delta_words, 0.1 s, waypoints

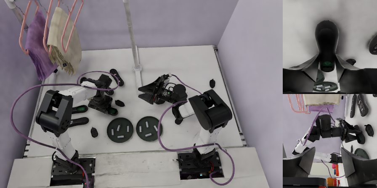R -9 797 475, -91 -1 42, -1 100 2, 65. L -205 952 456, -12 99 9, 37 -4 93, 41. Camera 967, -1 86 50, 100 1 0

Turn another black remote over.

R up 1 tipnear 1 open 1 L left 5 down 4 near 7 tipnear 2 ccw 1 tipleft 2 close 15
